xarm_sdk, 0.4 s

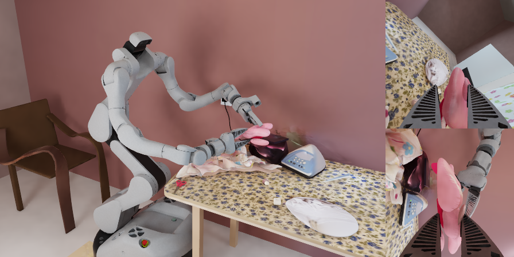R 603 43 259, 44 89 8, -18 0 98, 48. L 661 106 282, 74 -58 -35, -12 -62 77, 69. Base. Camera 1071 -1541 887, -41 84 -34, 90 44 0
right.set_servo_cartesian([603.0, 42.7, 259.4, 85.5, 9.1, 152.9])
right.set_gripper_position(339)
left.set_servo_cartesian([661.2, 106.4, 282.2, 114.1, -32.0, 38.8])
left.set_gripper_position(488)
base.move(0.0, 0.0, 0.0)

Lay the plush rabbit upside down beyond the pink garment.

right.set_servo_cartesian([603.0, 42.7, 259.2, 85.4, 9.1, 152.9])
right.set_gripper_position(311)
left.set_servo_cartesian([651.7, 116.4, 287.3, 114.3, -31.7, 38.7])
left.set_gripper_position(497)
base.move(-0.1, 0.0, 0.0)
